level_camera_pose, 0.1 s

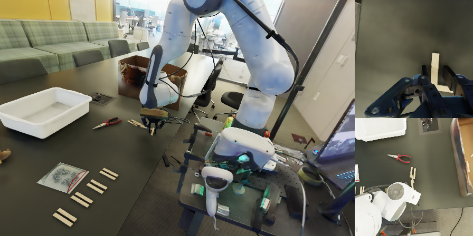R -46 586 807, 0 100 -1, -100 0 4, 27. Camera 599, 8 51 86, 99 -16 0
R488647452500600499400500504027

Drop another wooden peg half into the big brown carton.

R488646451500600499400500503027
